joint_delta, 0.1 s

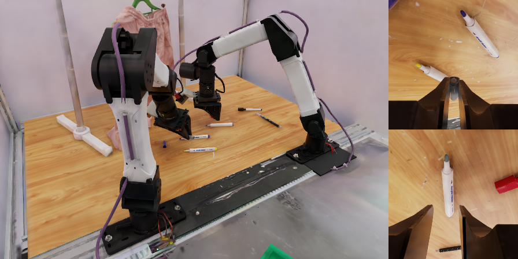R joints 35 119 94 -64 0 -28, 310 -109 50, -1 0 -100, 89 -45 -1, 31. L joints -37 90 52 -28 7 -70, 238 60 58, 25 -35 -90, 47 -77 43, 11. Camera -422 409 532, 74 -43 -52, -50 -86 0

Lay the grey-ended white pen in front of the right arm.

R499504490513499498501 L500501501500500500489
